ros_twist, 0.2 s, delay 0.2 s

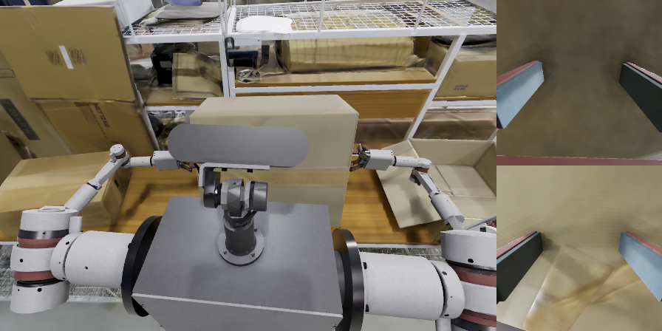R 630 -288 293, 2 100 1, 18 0 -98, 75. L 590 231 293, 14 -99 0, -18 -2 98, 75. Base. Head 0 47. Camera -130 -41 981, 71 10 -70, 10 -99 -3

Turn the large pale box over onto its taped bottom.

right_twist: {linear: {x: 0.000, y: 0.005, z: 0.007}, angular: {x: -0.02, y: -0.56, z: 0.15}}
right_gripper: {position: 0.072}
left_twist: {linear: {x: -0.002, y: -0.001, z: 0.008}, angular: {x: 0.10, y: -0.52, z: -0.21}}
left_gripper: {position: 0.072}
cmd_vel: {linear: {x: 0.000, y: 0.000}, angular: {z: 0.00}}
head: {pan: 0.00, tilt: 0.00}
